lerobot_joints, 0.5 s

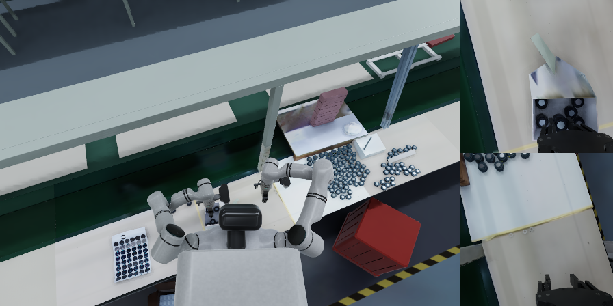R joints 78 68 -153 -96 -84 -70 -26, 296 -144 137, 0 1 -100, -100 -9 0, 42. L joints -45 -101 124 106 127 104 -170, 240 130 69, 0 1 -100, -99 -13 0, 29. Camera -190 3 1409, 51 2 -86, -1 -100 -2
{"right_j1.pos": 77.8, "right_j2.pos": 68.4, "right_j3.pos": -152.9, "right_j4.pos": -96.1, "right_j5.pos": -84.4, "right_j6.pos": -70.4, "right_j7.pos": -25.9, "right_grip.pos": 66, "left_j1.pos": -45.1, "left_j2.pos": -100.8, "left_j3.pos": 123.8, "left_j4.pos": 105.5, "left_j5.pos": 126.6, "left_j6.pos": 104.2, "left_j7.pos": -169.9, "left_grip.pos": 45}

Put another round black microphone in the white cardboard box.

{"right_j1.pos": 77.8, "right_j2.pos": 68.4, "right_j3.pos": -152.9, "right_j4.pos": -96.1, "right_j5.pos": -84.4, "right_j6.pos": -70.4, "right_j7.pos": -25.9, "right_grip.pos": 67, "left_j1.pos": -42.5, "left_j2.pos": -103.6, "left_j3.pos": 128.5, "left_j4.pos": 97.6, "left_j5.pos": 131.7, "left_j6.pos": 96.3, "left_j7.pos": -165.6, "left_grip.pos": 41}
